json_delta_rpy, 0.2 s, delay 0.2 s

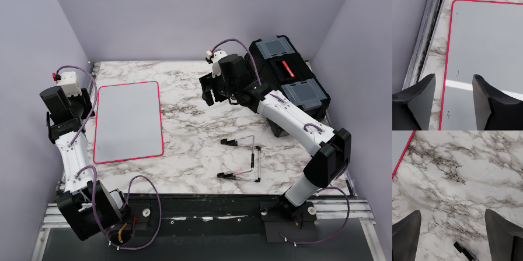R 366 -33 259, 70 43 -57, 52 -85 0, 68. L 332 431 232, 89 17 -43, 18 -98 -1, 42. Camera -202 35 946, 51 -1 -86, -1 -100 0

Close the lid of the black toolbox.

{"right": {"position": {"x": 0.3, "y": -0.1, "z": 0.6}, "grip": 0.73}, "left": {"grip": 0.46}}
